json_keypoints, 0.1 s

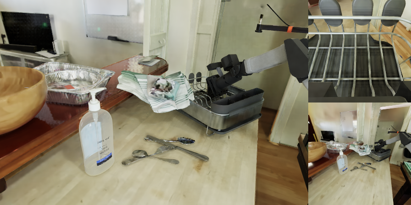R 454 -405 53, 65 -35 -68, -48 -88 0, 31. Camera 325 557 474, 38 -81 -44, -90 -44 4
{"arm": {"points": [376.5, -363.6, 134.3, 466.5, -383.0, 53.2, 442.0, -428.0, 53.0]}}

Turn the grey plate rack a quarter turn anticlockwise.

{"arm": {"points": [390.7, -366.9, 139.7, 482.4, -370.8, 61.8, 479.3, -390.6, 61.6]}}
